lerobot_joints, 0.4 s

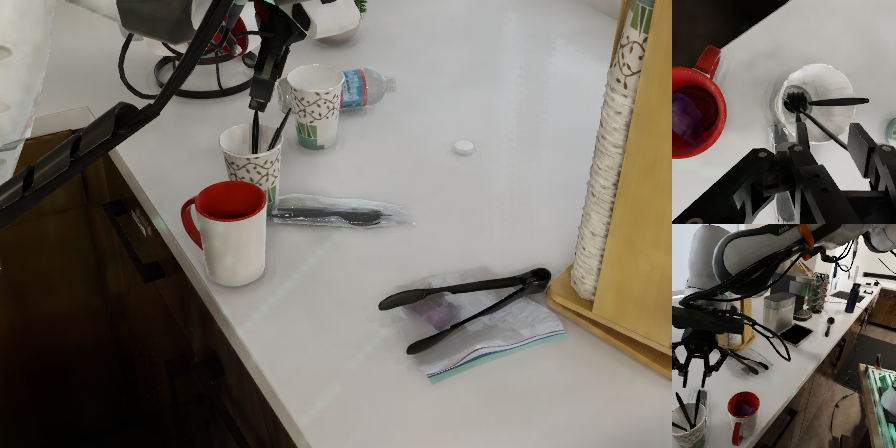R joints -12 29 38 -102 3 134 72, 613 322 199, 0 38 -92, 80 56 23, 35. Camera -66 -501 756, 57 58 -58, 71 -70 -1
{"j1.pos": -11.6, "j2.pos": 28.7, "j3.pos": 38.5, "j4.pos": -101.9, "j5.pos": 3.3, "j6.pos": 134.2, "j7.pos": 71.7, "grip.pos": 39}

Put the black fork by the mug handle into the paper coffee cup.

{"j1.pos": -13.3, "j2.pos": 24.6, "j3.pos": 39.3, "j4.pos": -98.3, "j5.pos": 5.4, "j6.pos": 125.6, "j7.pos": 70.6, "grip.pos": 51}
